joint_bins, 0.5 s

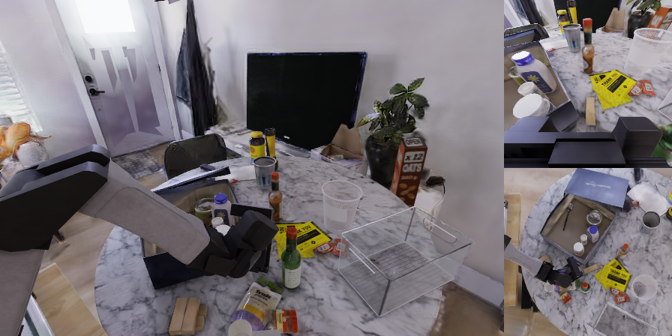R joints -26 122 68 11 -41 -30, 476 -124 58, 78 35 -53, 39 -92 -3, 38. Camera 131 -427 554, 67 58 -45, 63 -78 -6

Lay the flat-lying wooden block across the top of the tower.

128 128 127 129 128 127 129
